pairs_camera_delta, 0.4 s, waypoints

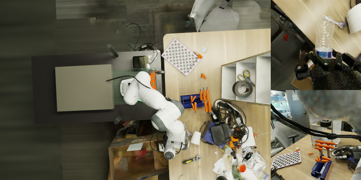R 307 423 1906, 18 -17 97, 76 65 -3, 64. Camera 1996, -4 1 -100

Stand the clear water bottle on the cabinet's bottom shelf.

position x=+58 y=-106 z=-103 rotation rx=-4.9 ry=-3.5 rz=-10.9 grip=-40
